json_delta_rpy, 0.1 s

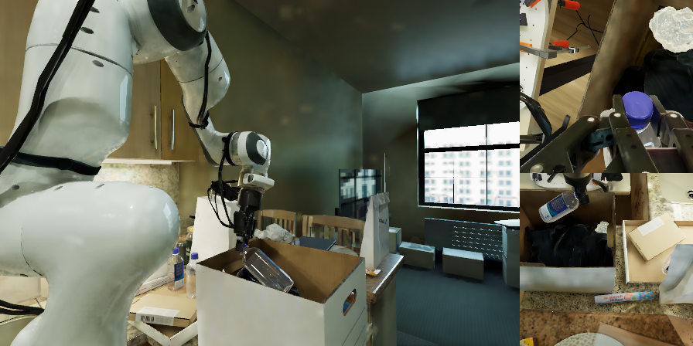R 432 110 302, -38 -8 -92, 88 29 -38, 28. Camera -106 -354 514, 80 59 0, 59 -80 -1

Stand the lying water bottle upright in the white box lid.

{"arm": {"position": {"x": 3.1, "y": 18.5, "z": 14.0}, "rotation": {"roll": 0.7, "pitch": -0.6, "yaw": -0.2}, "grip": 0.00}}
